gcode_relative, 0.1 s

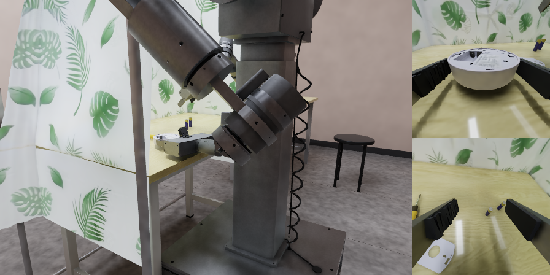R 367 -155 141, 77 -25 -59, -18 -97 18, 68. L 267 81 27, 96 -27 -9, -27 -96 0, 94. Camera -369 835 278, 52 -82 -24, -84 -54 0

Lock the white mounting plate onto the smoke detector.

T1 G91 G1 X1.7 Y4.7 Z-11.2 A-1.9 B3.7 C1.9 S67.9
T2 G91 G1 X0.0 Y0.0 Z0.0 A0.0 B0.0 C0.0 S78.7
